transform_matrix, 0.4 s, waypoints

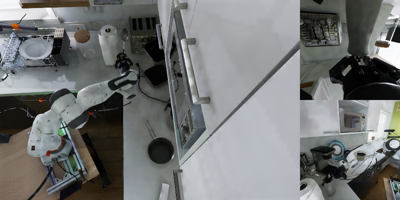R 686 297 176, 29 95 7, -96 29 1, 33. Camera 358 -620 1315, 25 39 -89, 85 -52 1
matrix: 0.015 -0.957 0.290 0.686 0.073 0.290 0.954 0.297 -0.997 0.007 0.074 0.176; gripper: 0.033

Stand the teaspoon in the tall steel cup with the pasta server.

matrix: 0.014 -0.959 0.285 0.686 0.072 0.285 0.956 0.297 -0.997 0.007 0.074 0.176; gripper: 0.048
